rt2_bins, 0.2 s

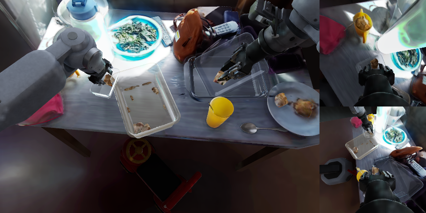R 642 -219 180, 10 39 -92, 98 -21 2, 33. L 699 181 31, 35 3 -94, 83 -48 29, 39. Camera 259 -68 697, 45 5 -89, 9 -100 -1

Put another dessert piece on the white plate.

0 128 107 127 129 127 120 169 128 128 128 128 128 128 143
